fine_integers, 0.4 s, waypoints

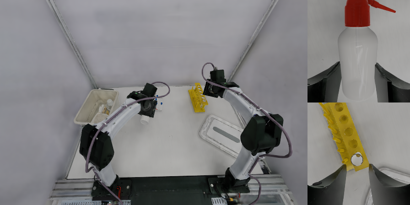R 496 -290 185, 70 -23 -67, -32 -95 -1, 33. L 364 120 158, 50 -6 -87, -24 -97 -7, 47. Camera -76 73 802, 63 0 -77, -2 -100 -2
49573,-29041,18485,27328,-4515,12072,3307,36399,12038,15836,-29997,4041,-8124,4743

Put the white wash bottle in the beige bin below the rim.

49277,-28746,18780,27243,-4507,12052,3396,36271,17696,18118,-30179,5185,-7967,314
